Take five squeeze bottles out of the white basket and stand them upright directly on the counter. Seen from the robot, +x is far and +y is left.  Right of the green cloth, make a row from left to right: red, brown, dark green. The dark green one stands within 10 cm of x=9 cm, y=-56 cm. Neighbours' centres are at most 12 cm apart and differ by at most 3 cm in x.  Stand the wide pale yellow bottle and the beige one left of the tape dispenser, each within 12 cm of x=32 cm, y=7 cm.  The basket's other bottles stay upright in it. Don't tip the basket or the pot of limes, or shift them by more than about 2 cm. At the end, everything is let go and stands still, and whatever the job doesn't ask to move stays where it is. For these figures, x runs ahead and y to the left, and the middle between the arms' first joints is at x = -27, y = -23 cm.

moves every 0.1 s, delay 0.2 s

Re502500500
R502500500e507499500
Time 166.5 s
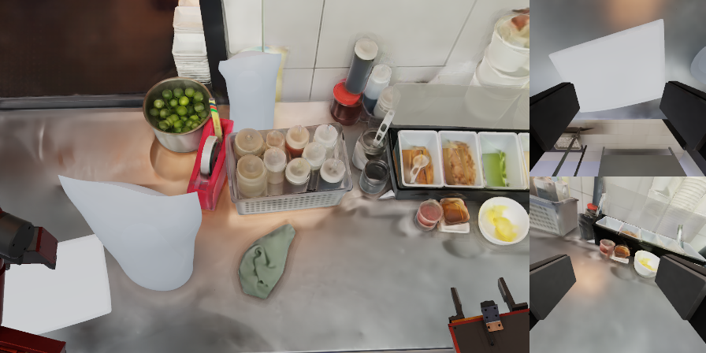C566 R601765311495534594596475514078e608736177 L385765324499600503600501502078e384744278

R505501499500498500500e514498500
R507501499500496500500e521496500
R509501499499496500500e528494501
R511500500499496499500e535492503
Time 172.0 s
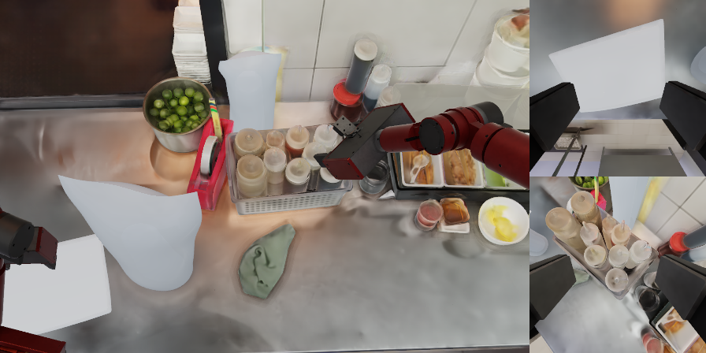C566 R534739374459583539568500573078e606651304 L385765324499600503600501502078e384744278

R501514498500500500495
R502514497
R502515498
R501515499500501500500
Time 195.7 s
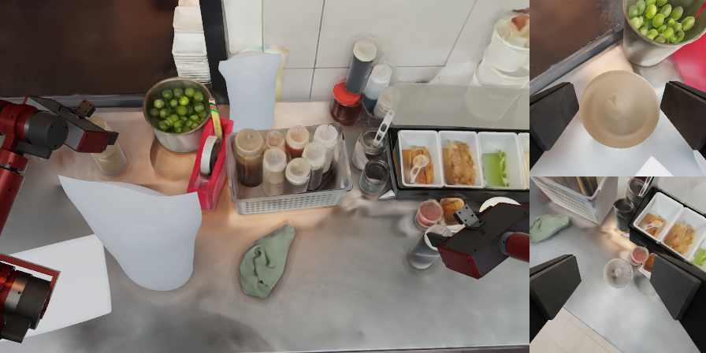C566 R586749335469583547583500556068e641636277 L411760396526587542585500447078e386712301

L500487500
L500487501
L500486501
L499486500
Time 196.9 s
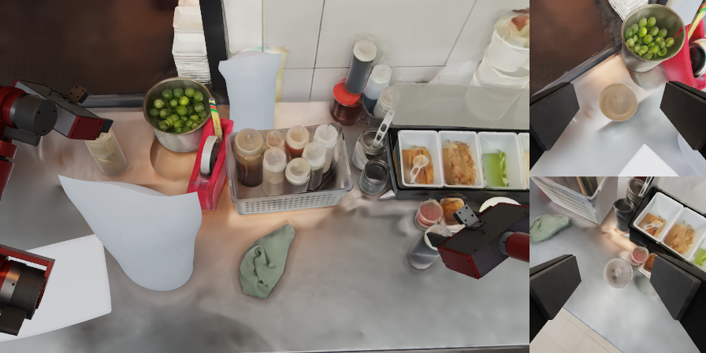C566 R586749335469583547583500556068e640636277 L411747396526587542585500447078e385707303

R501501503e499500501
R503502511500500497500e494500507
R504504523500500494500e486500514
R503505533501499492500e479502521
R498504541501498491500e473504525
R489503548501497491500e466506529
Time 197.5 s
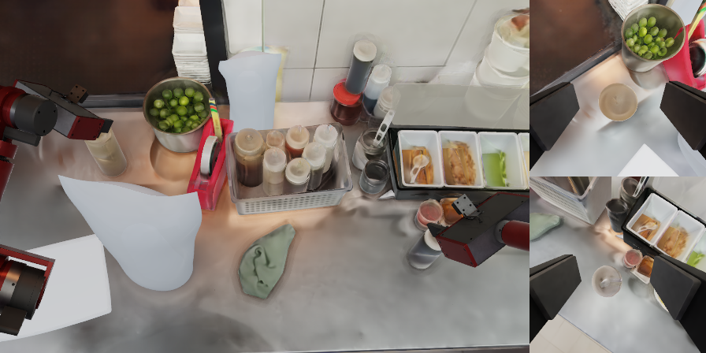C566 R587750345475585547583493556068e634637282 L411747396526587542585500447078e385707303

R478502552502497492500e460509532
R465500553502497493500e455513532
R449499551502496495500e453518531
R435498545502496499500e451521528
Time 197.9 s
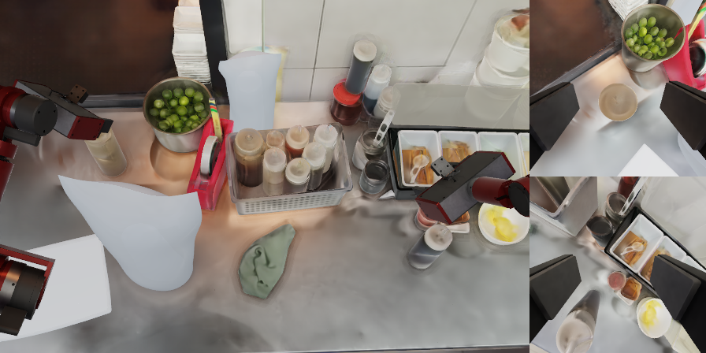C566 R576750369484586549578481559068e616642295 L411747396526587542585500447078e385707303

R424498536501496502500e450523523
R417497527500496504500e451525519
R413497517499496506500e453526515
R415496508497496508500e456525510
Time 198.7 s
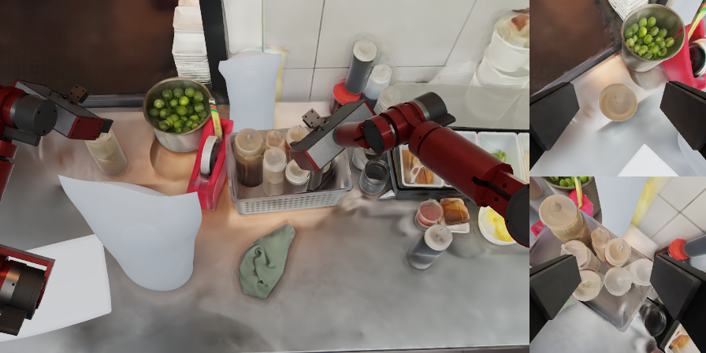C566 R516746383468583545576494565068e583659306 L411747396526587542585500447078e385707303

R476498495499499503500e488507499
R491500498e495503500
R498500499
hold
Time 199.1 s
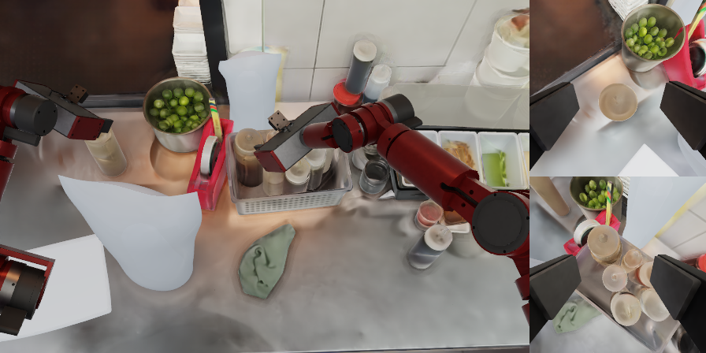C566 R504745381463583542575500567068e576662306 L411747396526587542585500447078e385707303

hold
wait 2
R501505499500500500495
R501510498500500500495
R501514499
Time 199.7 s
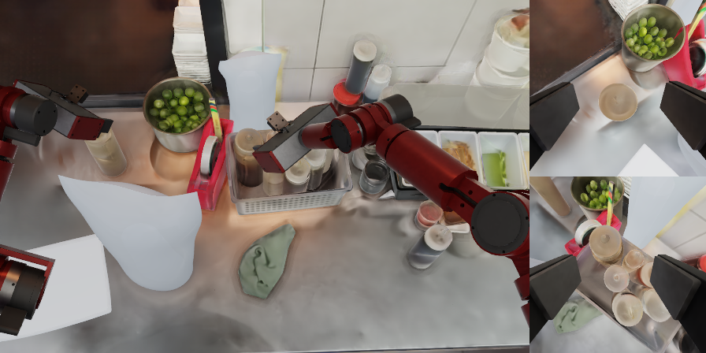C566 R504745380463583542575500567065e576663306 L411747396526587542585500447078e385707303

R501514500
R500514499
R500514499
R500514499
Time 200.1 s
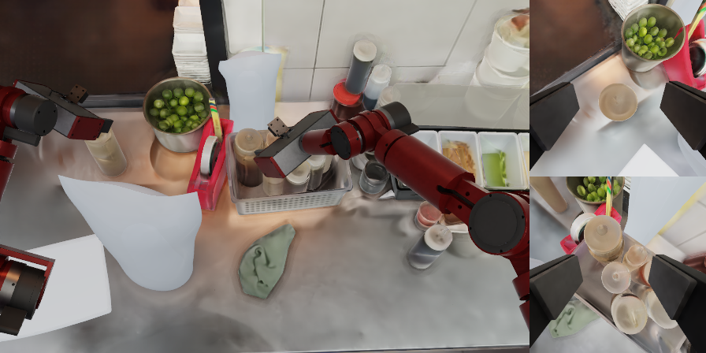C566 R505751380463583542575500566064e576666307 L411747396526587542585500447078e385707303

R500514500
R500514500
R500515499
R500513499
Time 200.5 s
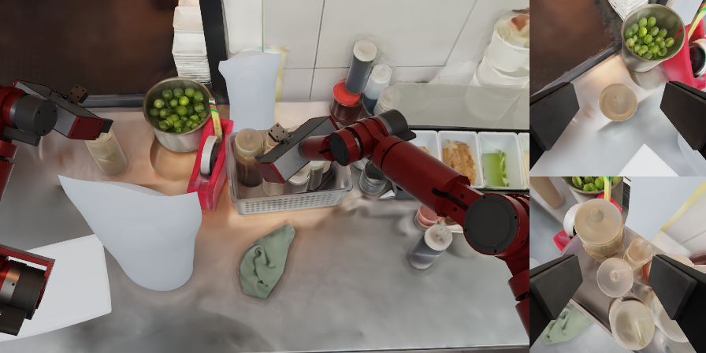C566 R505756380463583542575500566064e576669307 L411747396526587542585500447078e385707303

R500511499
R499510499
R499509499
R500508500
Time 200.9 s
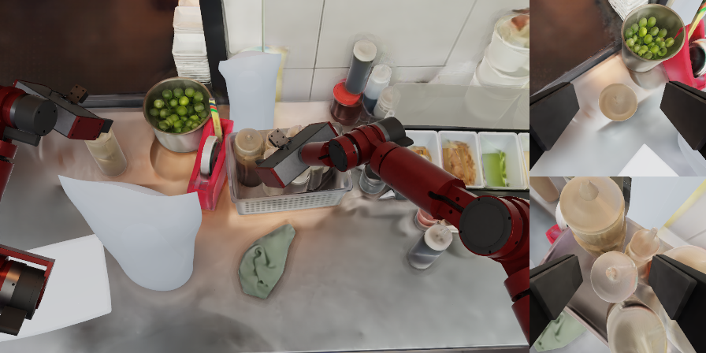C566 R505761380463583542575500566064e575673308 L411747396526587542585500447078e385707303

R500508500
R500505499500500500460
R500502499500499500460
R500501500500499500460
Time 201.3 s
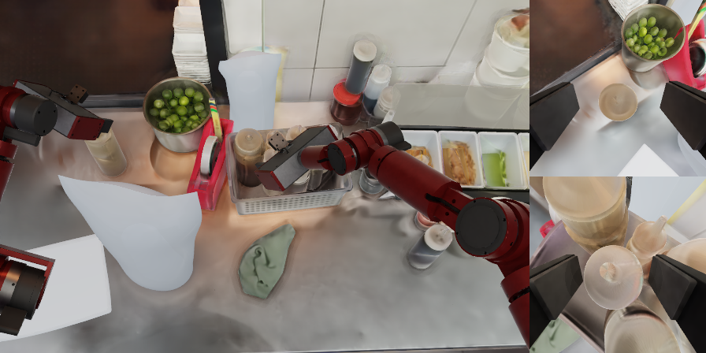C566 R505764380463583542575500567046e575675308 L411747396526587542585500447078e385707303

R500500500500500500460
R500500500500500500460
R500500500500500500460
R499494500
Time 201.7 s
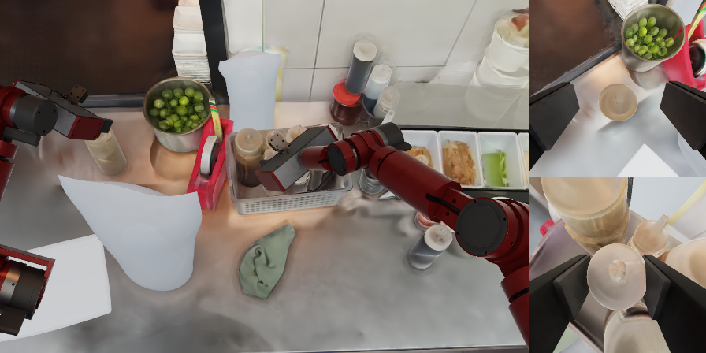C566 R505764380463583542574500567042e575674308 L411747396526587542585500447078e385707303

R500489500
R500486501
R500485501
R500485500
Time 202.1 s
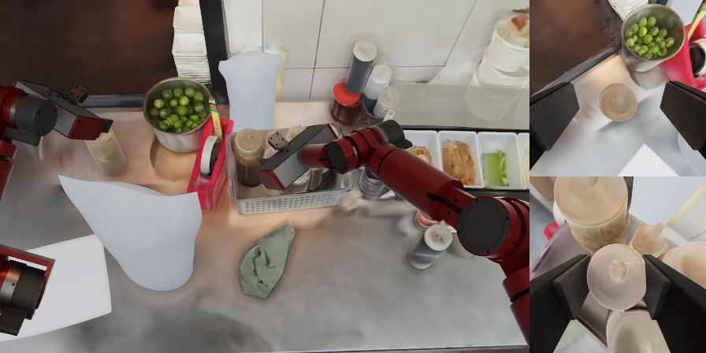C566 R505761380463583542574500567042e576672308 L411747396526587542585500447078e385707303

R500485500
R500485501
R500485501
R500485501
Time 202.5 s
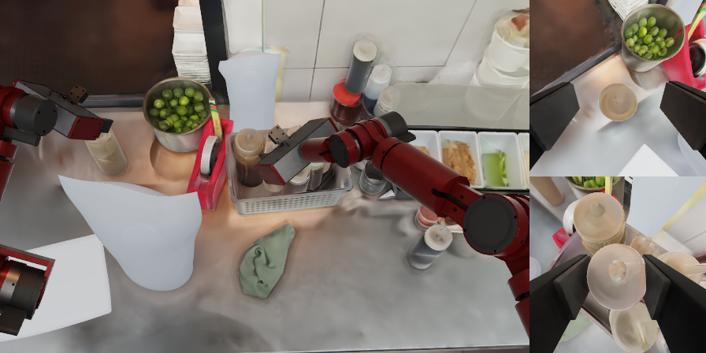C566 R505755380463583542574500567042e576668307 L411747396526587542585500447078e385707303

R500485501
R500485500
R500485500
R500485501
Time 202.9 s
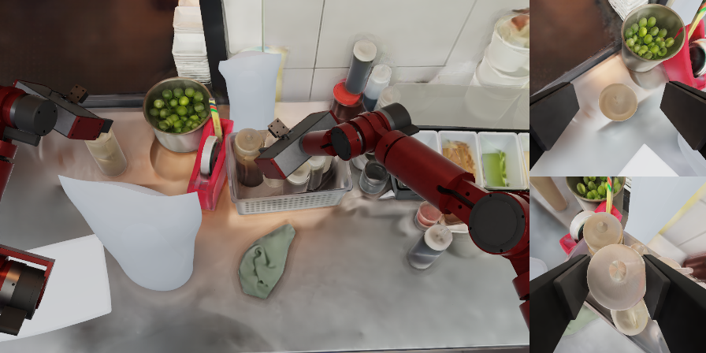C566 R505749380463583542574500567042e576664306 L411747396526587542585500447078e385707303

R500485501
R500485501
R500485501
R500485501
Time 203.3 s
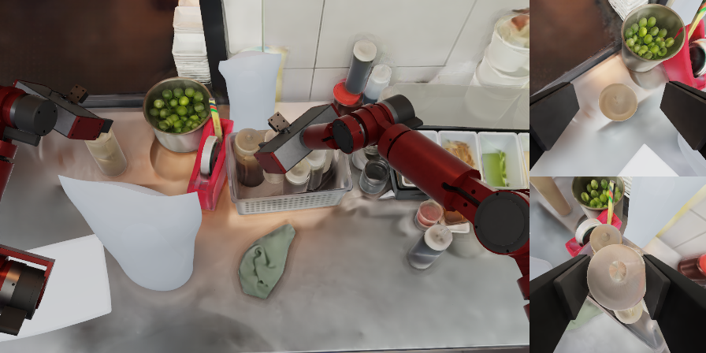C566 R505742380463583542574500567042e577661305 L411747396526587542585500447078e385707303

R500485501
R500485500
R500485500
R500485501
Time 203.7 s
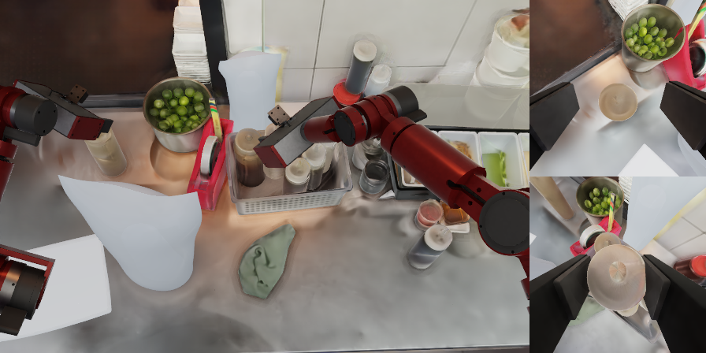C566 R505737380463583542574500567042e577658304 L411747396526587542585500447078e385707303

R500485501
R500486501
R499486501
R499492500
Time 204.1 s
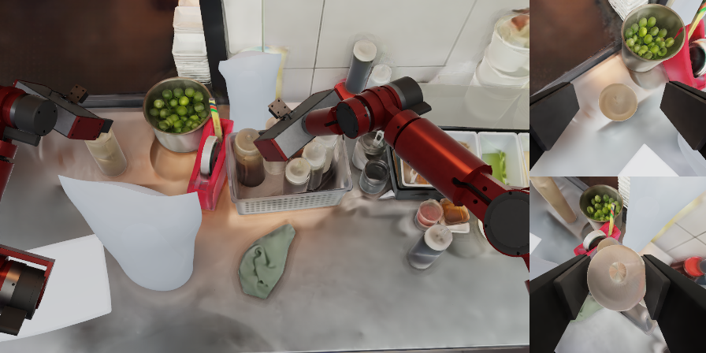C566 R505731380463583542574500567042e577655303 L411747396526587542585500447078e385707303

R499497500
hold
hold
R499492497499501500490e499495497
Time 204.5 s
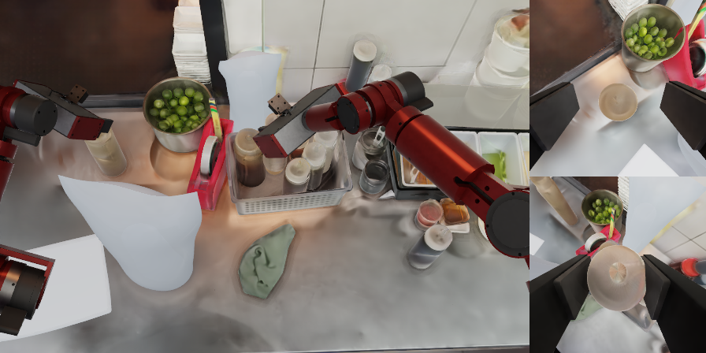C566 R505729380463583541575500567042e577651301 L411747396526587542585500447078e385707303

R495471490499503501490e497481490
R490446481500506501490e494465479
R490430471500509500490e492455468
R491424462501511500490e491451459
R494427458502511500490e491453454
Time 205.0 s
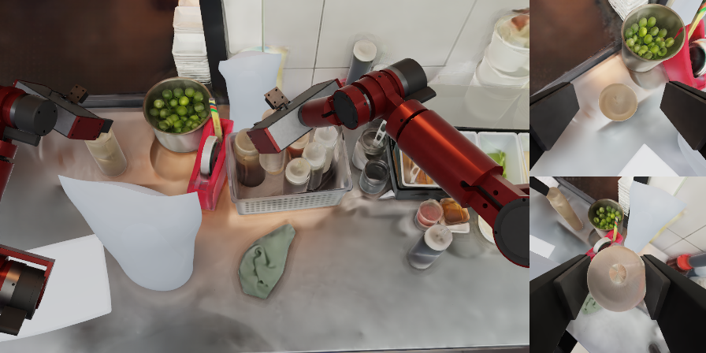C566 R502710372466584543581502559042e575642294 L411747396526587542585500447078e385707303

R497437458502511499490e491461454
R500453465502510498490e492472461
R500472478502506499490e496484475
R500488492e499493490
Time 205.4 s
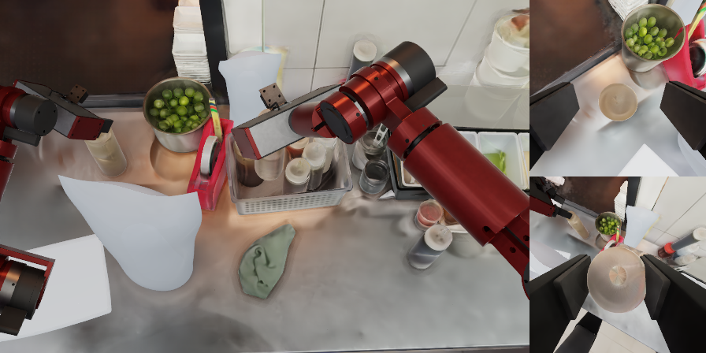C566 R502684354475583549590500544042e572626278 L411747396526587542585500447078e385707303

R500497498
hold
hold
hold
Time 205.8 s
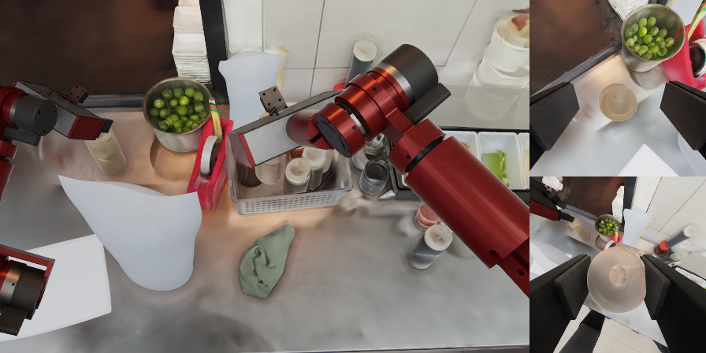C566 R502682352476583550590500543042e572624274 L411747396526587542585500447078e385707303

L503498501501501499500e500502499
L514494502504502498500e501507498
L528489502507504496500e502513496
L540484500510506493500e504519495
L550479496512507491500e505523492
L556475490513508489500e506525491
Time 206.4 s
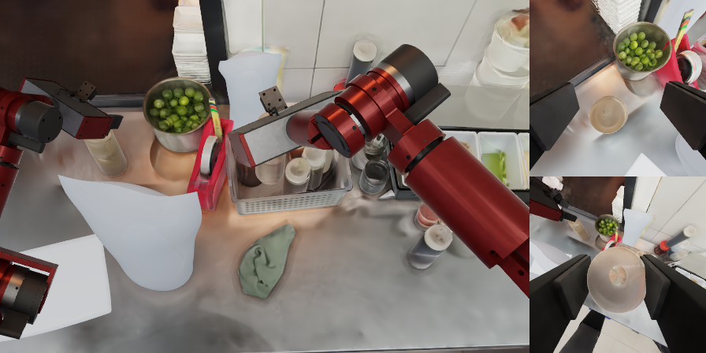C566 R502682352476583550590500543042e572624274 L421742398534580550582501442078e386712301

L559470483513509487500e507526489
L557466475512510486500e507526488
L552464470512509486500e506524488
L545465469510508486500e505522488
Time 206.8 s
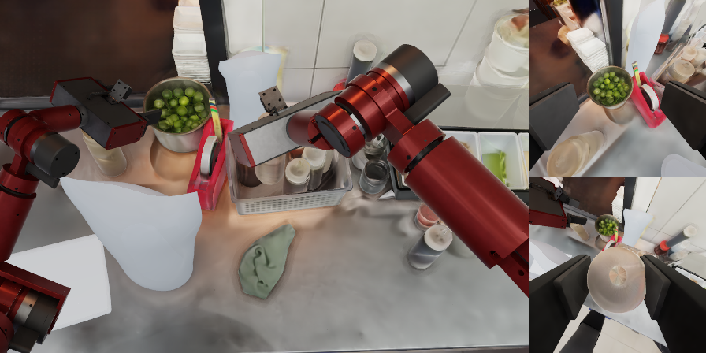C566 R502682352476583550590500543042e572624274 L448726390556558559572499431078e389723297

L535471470508507488500e505518489
L525476475506505491500e504514491
L514486484503504494500e503508495
L505495494501502498500e501503498
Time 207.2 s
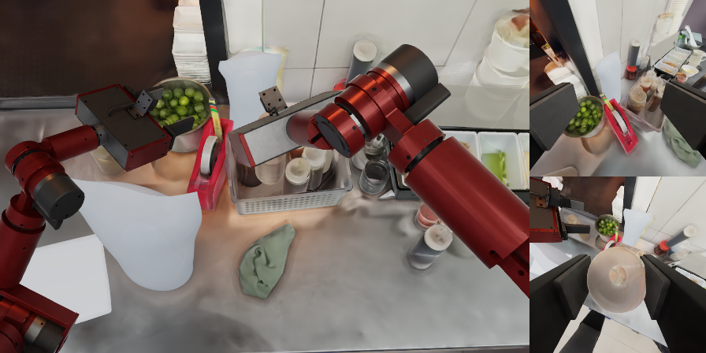C566 R502682352476583550590500543042e572624274 L462714380570541559566497425078e391729293

hold
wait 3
L520495484504505497500e501508495
L561481442512516489500e503523484
L583470401515524481500e504533475
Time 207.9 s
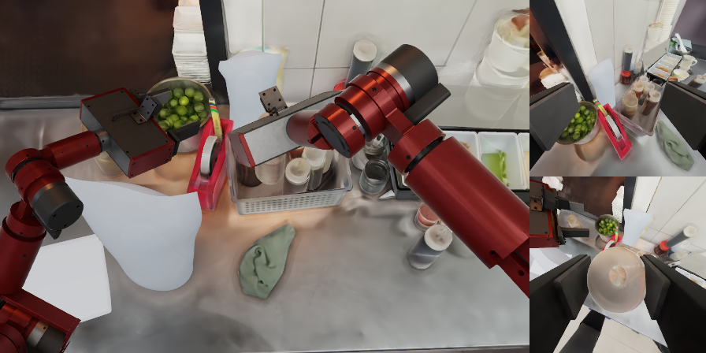C566 R502682352476583550590500543042e572624274 L466712377573537557563498422078e392733290

L562475408509521482500e504528477
L524491457502510492500e502513489
L504500492
hold
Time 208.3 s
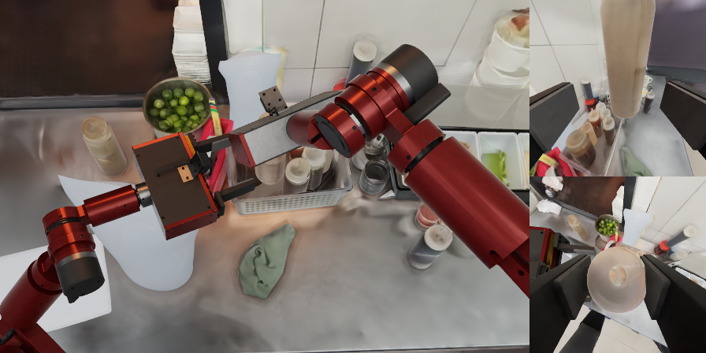C566 R502682352476583550590500543042e572624274 L491702346591512540540500408078e393741285

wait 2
L505500502
L511500504
L513500505
L513500505
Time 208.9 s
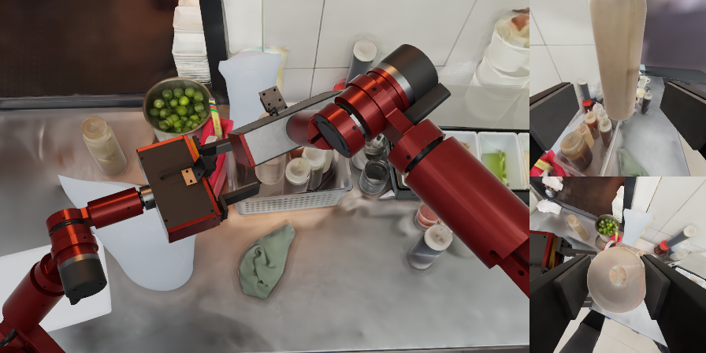C566 R502682352476583550590500543042e572624274 L493702347591512540540500408078e395741285

L513499504
L513499504
L512499505
L511499505
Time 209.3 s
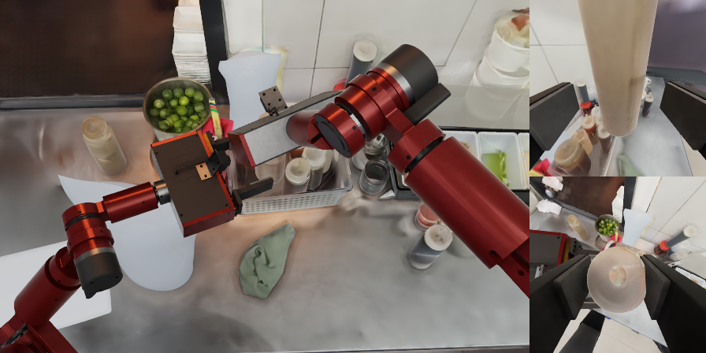C566 R502682352476583550590500543042e572624274 L499702349591512540540500408078e399740286

L510500503
L509500503
L508500503
L507499503
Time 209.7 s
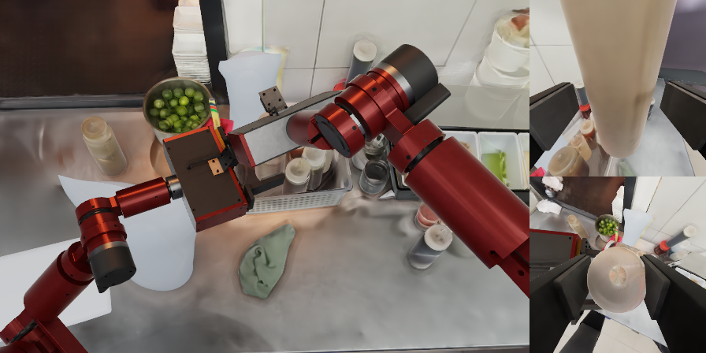C566 R502682352476583550590500543042e572624274 L503702351591512540540500408078e402738287

L504499501500500500460
L502500500500500500460
L501500500500500500460
L500500500500500500460e496498502
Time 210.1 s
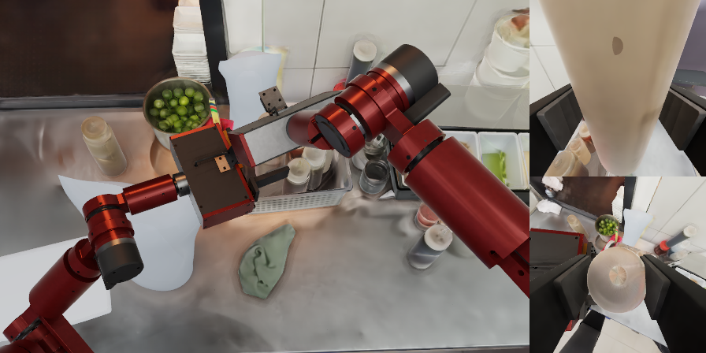C566 R502682352476583550590500543042e572624274 L505702352591512540540500408048e403737288

L500500500500500500460e496498502
L500500500500500500460
hold
hold
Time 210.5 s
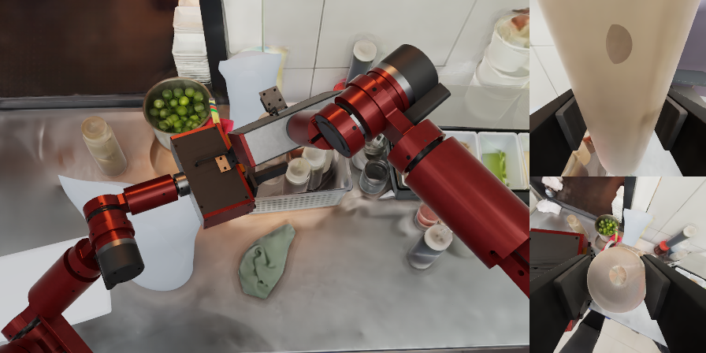C566 R502682352476583550590500543042e572624274 L505702352591512540540500408047e403737288

R500500500500500500522
R500500500500500500522
R500500500500500500518
hold
hold
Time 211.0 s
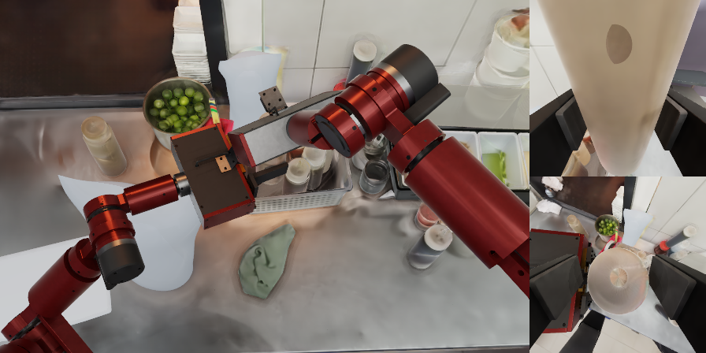C566 R502682352476583550590500543064e572624274 L505702352591512540540500408047e403737288

hold
R501497497
R503493494
R504491493
R504492493
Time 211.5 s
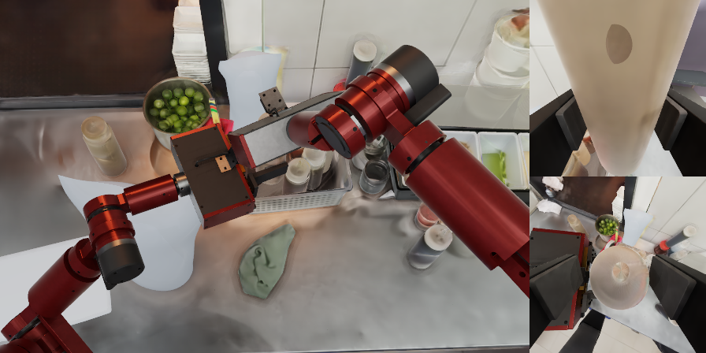C566 R502681351476583550590500543064e572623273 L505702352591512540540500408047e403737288

R502495496
R502495497
R502494495
R503494495
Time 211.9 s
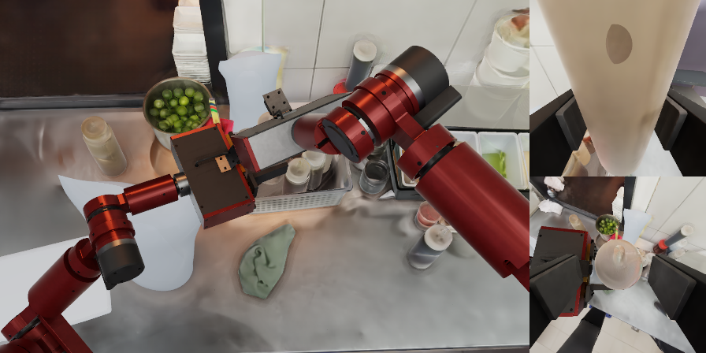C566 R503679349476583550590500543064e574621271 L505702352591512540540500408047e403737288

R503495496
R502495496
R502495497
R502496497
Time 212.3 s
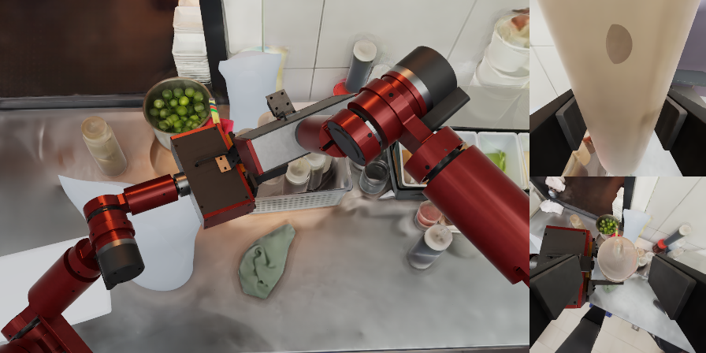C566 R504676347476583550590500543064e575620269 L505702352591512540540500408047e403737288

R501498498
R502496496 L500497500
R503493494 L500493500
R503491493 L500490500
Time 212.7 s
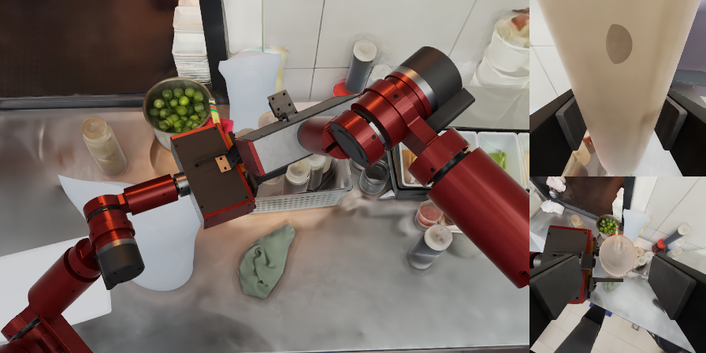C566 R505675346476583550590500543064e575619268 L505702352591512540540500408047e403737288

R503492493 L500489500
R502495497 L500493500
R501498500 L500497500
hold
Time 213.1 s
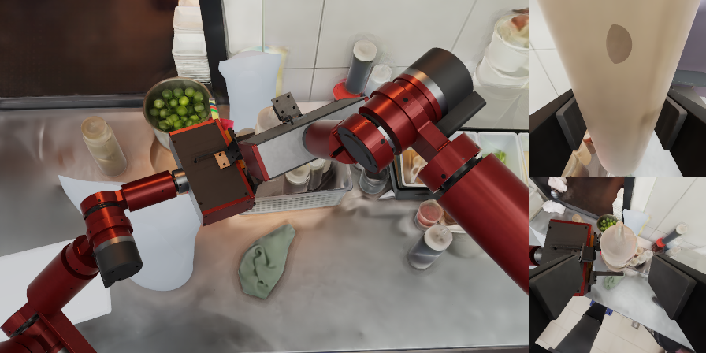C566 R506672343476583550590500543064e577618266 L505698352591512540540500408047e403735289

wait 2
L493502506500498500490e497501499
L473508525498493499490e487504498
L445516548497487499490e475508495
L417521564497481499490e464510492
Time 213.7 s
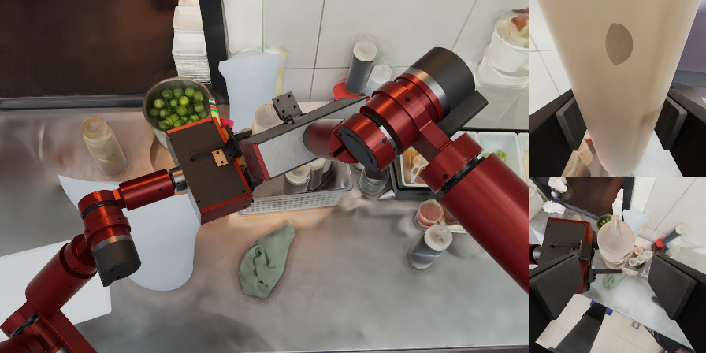C566 R506672343476583550590500543064e577618266 L496700359588511546547498412047e398737288

L393522570497477498490e455510489
L373520568498474498490e450508485
L361515559501473500490e449505483
L358507545503474501490e451502481
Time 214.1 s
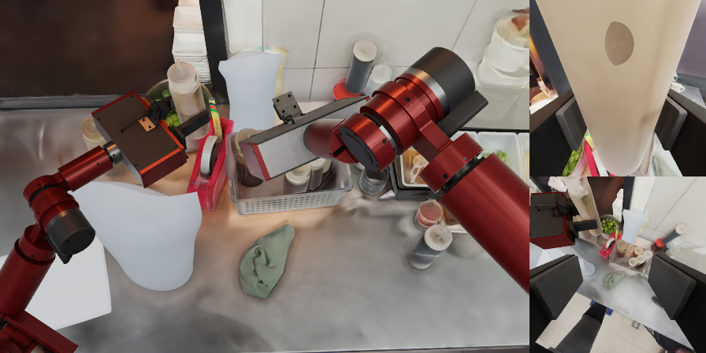C566 R506672343476583550590500543064e577618266 L456706383571510569570493429047e384739284

L365498531504475501490e456499481
L383492517504479502490e464497483
L410490507503485502490e473496487
L446492502503491501490e483497492
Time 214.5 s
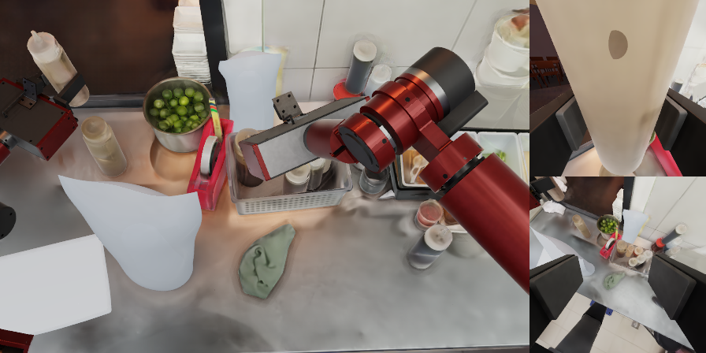C566 R506672343476583550590500543064e577618266 L400706396542507590591496458047e368740277

L480497501501496501490e493499496
L496501500
hold
hold
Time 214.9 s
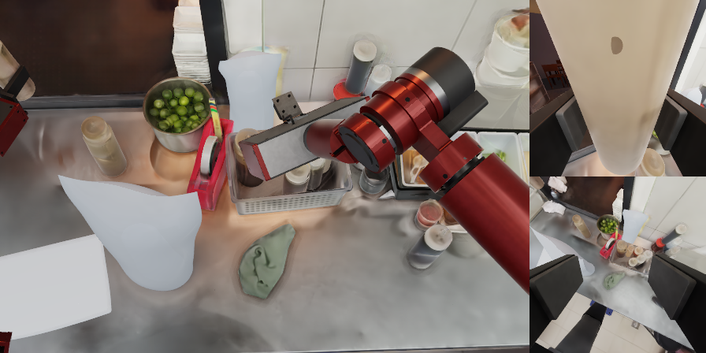C566 R506672343476583550590500543064e577618266 L387704396535505594594498465047e362739274

hold
L500505501e500501498
L502518503e499504495
L504536505e498508490
L505554505498499501490e498511485
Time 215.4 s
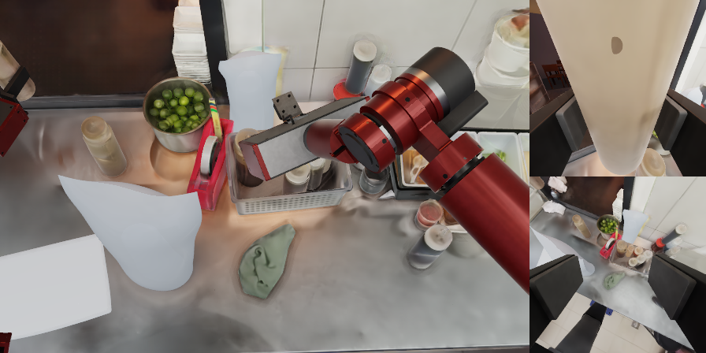C566 R506672343476583550590500543064e577618266 L387707397535505594594498465047e362740272

L506569502497499501490e497513481
L507578496497500501490e497514478
L507584489496500501490e497514476
L507585482496500502490e497514475
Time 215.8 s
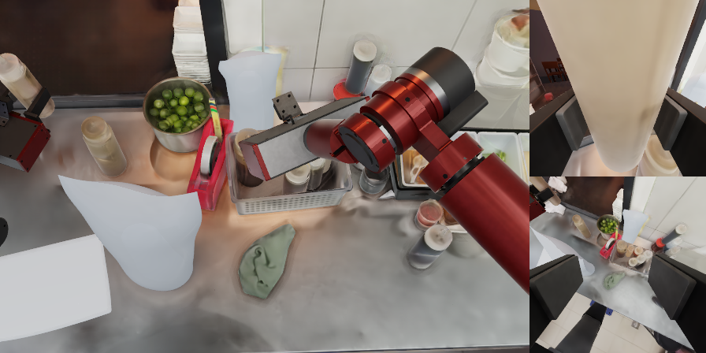C566 R506672343476583550590500543064e577618266 L389733398534506594594498466047e361745265

L507582476497500502490e497512475
L506574472498501502490e497510477
L506562471498501502490e497508480
L505548476498501502490e499506484
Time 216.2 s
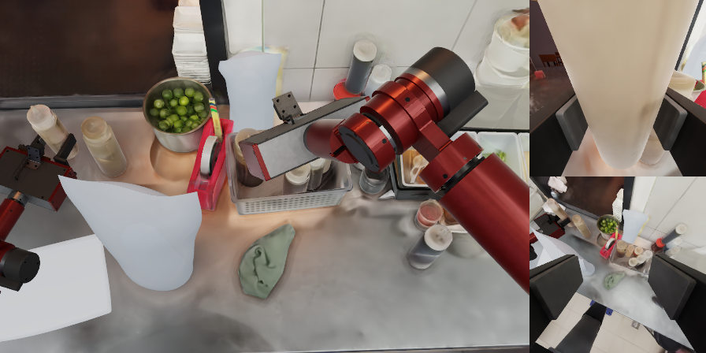C566 R506672343476583550590500543064e577618266 L393765389534509594594499466047e360749256

L502527485e499503491
L501511494e499501496
L500503498
hold
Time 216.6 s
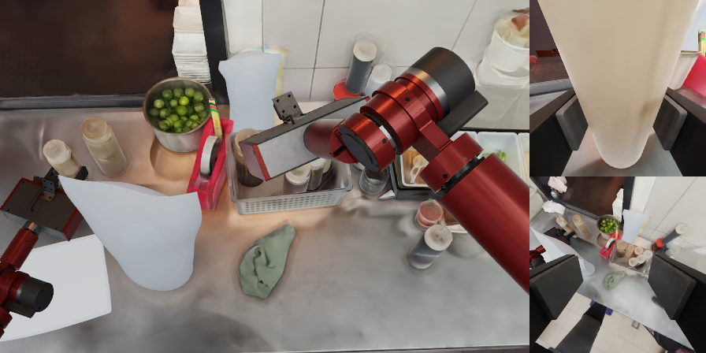C566 R506672343476583550590500543064e577618266 L394778382534512593594499465047e360751252

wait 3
L500504500
L500509500
L500510500
L500509500
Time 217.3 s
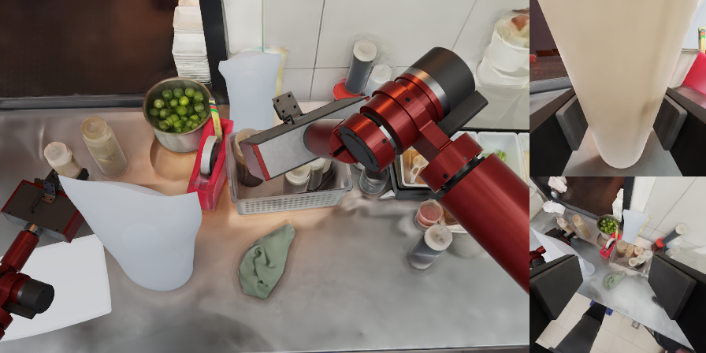C566 R506672343476583550590500543064e577618266 L394780382534512593594500465047e360751252

L500508501
L500506501
L500505500
L500505500
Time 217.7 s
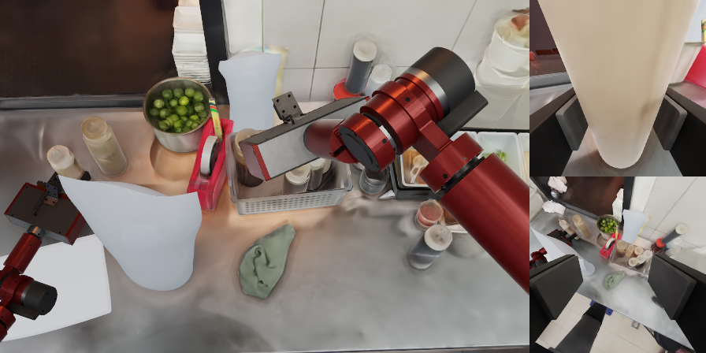C566 R506672343476583550590500543064e577618266 L394783382534512593594500465047e360751253

L500503500499500500532
L500501500499500500532
L500500500500500500525
hold
